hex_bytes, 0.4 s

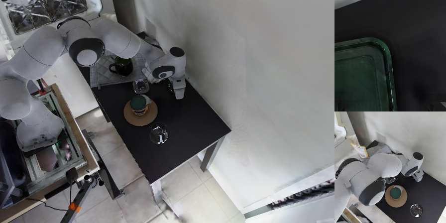R 44 1074 765, 0 100 -4, 20 -4 -98, 74. Camera 1097, 0 87 50, 100 0 0

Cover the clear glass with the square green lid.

7A8A3F8677F87FD88A0D6
